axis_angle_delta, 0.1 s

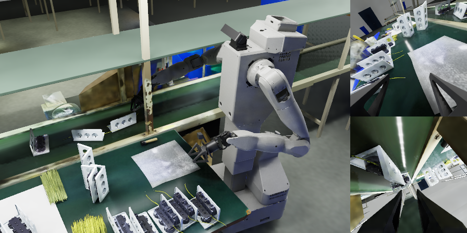R 629 -317 129, 68 41 -61, -18 90 40, 33. L 445 242 126, 93 -1 -37, -14 -94 -31, 90. Camera 977 1434 1281, -28 -78 -56, -94 34 0

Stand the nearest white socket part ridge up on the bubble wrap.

right position: 1.0 -2.0 0.8; rotation: -0.92 0.05 0.38 11.3; gripper: 3.4
left position: -0.1 0.0 -0.2; gripper: 8.9
